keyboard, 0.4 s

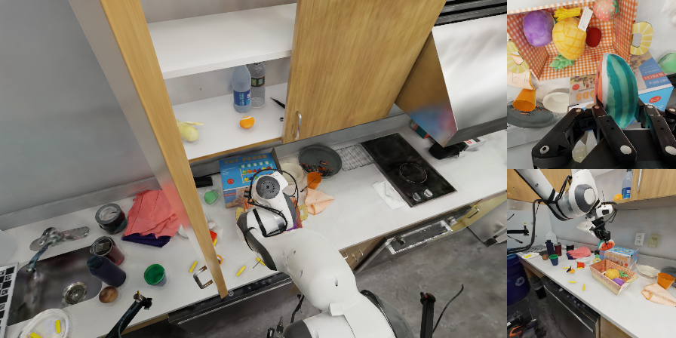R 28 901 574, -3 88 47, -100 -7 7, 41. Camera 1174, 0 78 63, 100 0 0

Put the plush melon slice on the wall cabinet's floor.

> d6 r86 s21 i7 q13 j1 x40
